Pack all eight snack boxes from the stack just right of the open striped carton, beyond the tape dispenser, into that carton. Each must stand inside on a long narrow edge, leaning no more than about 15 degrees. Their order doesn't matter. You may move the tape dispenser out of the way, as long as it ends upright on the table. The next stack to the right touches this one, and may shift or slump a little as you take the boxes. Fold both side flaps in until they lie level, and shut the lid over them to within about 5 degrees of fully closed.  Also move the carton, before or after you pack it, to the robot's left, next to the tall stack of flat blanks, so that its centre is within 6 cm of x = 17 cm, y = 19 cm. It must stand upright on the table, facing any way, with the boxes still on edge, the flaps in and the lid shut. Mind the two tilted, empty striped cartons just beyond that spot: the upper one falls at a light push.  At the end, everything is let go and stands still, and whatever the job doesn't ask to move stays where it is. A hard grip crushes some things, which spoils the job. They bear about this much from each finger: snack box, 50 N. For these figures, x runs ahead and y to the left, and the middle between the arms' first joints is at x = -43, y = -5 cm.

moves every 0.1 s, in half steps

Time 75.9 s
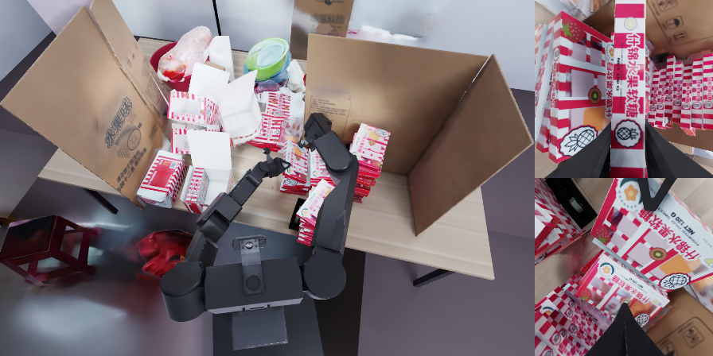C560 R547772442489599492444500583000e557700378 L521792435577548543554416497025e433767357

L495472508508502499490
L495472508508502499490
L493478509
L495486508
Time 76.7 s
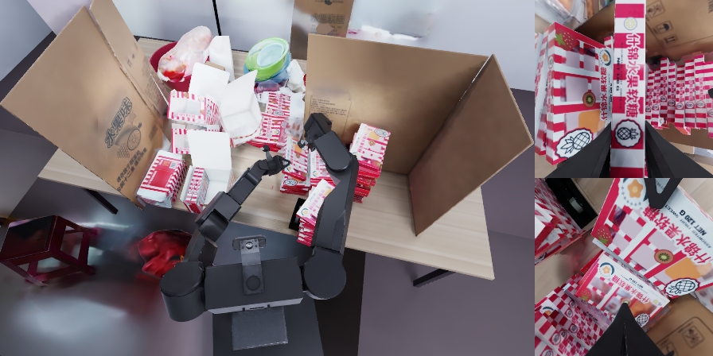C560 R547772442489599492444500583000e557700378 L520788436577546544554416493025e431766357

hold
L473496487501500508490
L447490472502498516490
L433482466506500519490
R496522502503494492500 L442480459506502515490
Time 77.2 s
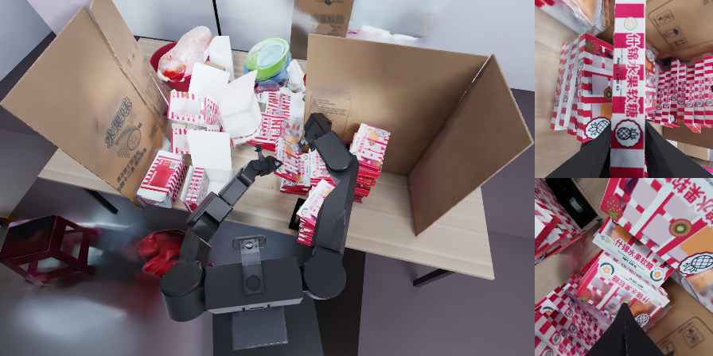C560 R548772442490599493444500583000e557700378 L508785433571553547563422494025e422766356

R489542505506488483500 L451482456506504515490
R478558500504486482500 L451484454504504517490
R468566496502484484500 L445488456504502519490
R456562499504480484500 L442484459504502517490
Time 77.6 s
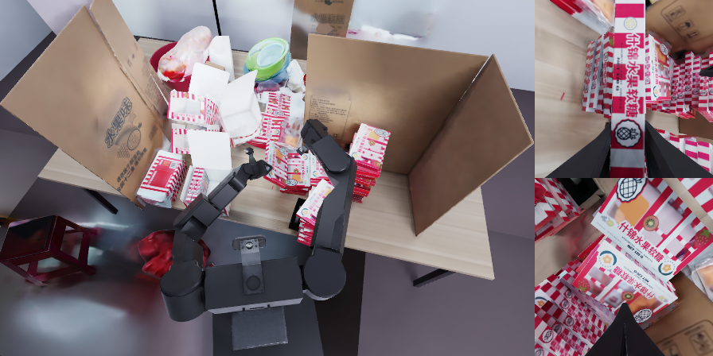C560 R550782443505600497439505579000e556705379 L496783425564561547572431493025e410765354

R451556503504480484500 L444480462506504517490
R452556501504482484500 L443476466508502519490
R458560501504482482500 L443472466508502519490e451482488
R458560499504482484500 L443470466506502517490e453482487
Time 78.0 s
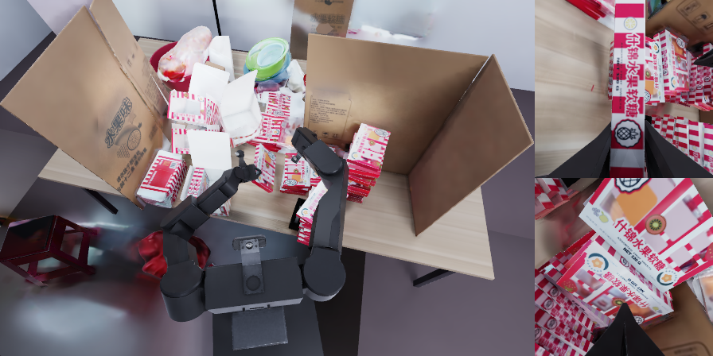C560 R547792445519598503432511573000e551711381 L484780418555568548580441491025e399761351

R460560500504482484500 L446476464504502515490
R460560502504482484500 L439474467508500517490
R460560502504484484500 L437476469508500519490
R464558502504486484500 L441476467506502519490
